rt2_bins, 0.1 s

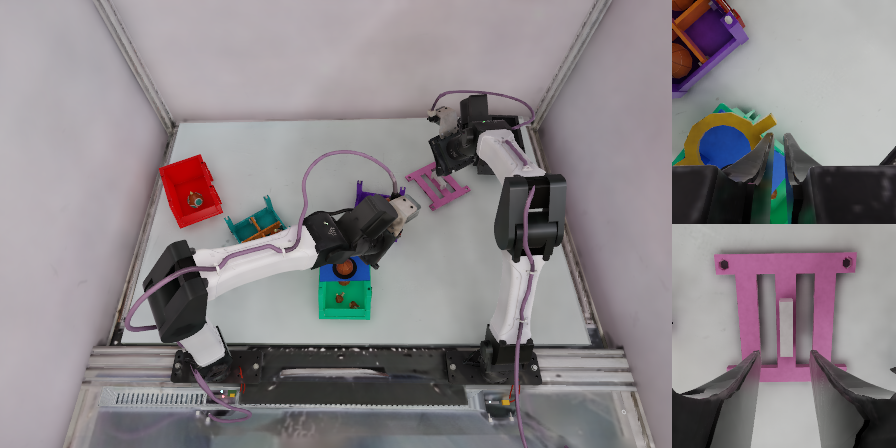R 504 -249 88, 46 26 -85, 50 -86 1, 36. L 223 -62 164, 43 -53 -73, -77 -64 1, 6. Camera -174 13 968, 50 3 -87, 1 -100 -3

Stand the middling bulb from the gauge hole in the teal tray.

0 128 128 128 128 128 128 147 126 137 128 132 135 145 124
